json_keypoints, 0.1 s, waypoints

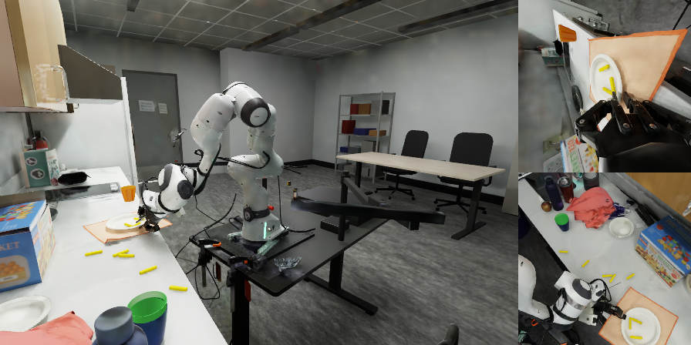R 439 -249 167, 21 -80 -56, -15 54 -83, 22. Camera 811 850 612, -68 -70 -21, -71 70 0
{"arm": {"points": [414.3, -153.2, 233.9, 442.3, -260.8, 184.2, 436.1, -238.0, 149.2]}}

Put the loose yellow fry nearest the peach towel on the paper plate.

{"arm": {"points": [409.8, -133.7, 235.7, 437.7, -241.5, 186.3, 431.7, -218.9, 151.4]}}
